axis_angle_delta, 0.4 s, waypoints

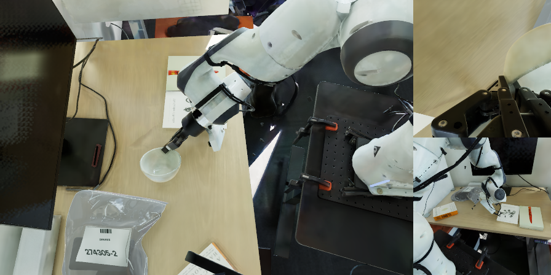R 661 106 82, 58 54 -61, -1 76 65, 8. Camera 451 376 950, 10 -37 -93, -97 -25 0

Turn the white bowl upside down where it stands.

position: -0.9 1.6 2.2; rotation: 0.77 0.31 -0.55 24.0; gripper: 0.0
